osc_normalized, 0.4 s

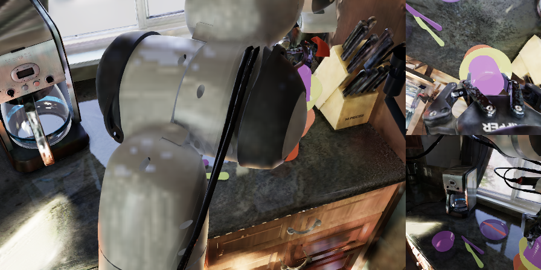R 479 -430 240, 0 0 -100, 50 -87 0, 63. Camera -201 -12 860, 67 -20 -72, -29 -96 0

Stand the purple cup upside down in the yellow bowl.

[0.001, -0.001, -0.001, 0.000, 0.000, 0.000, 0.47]
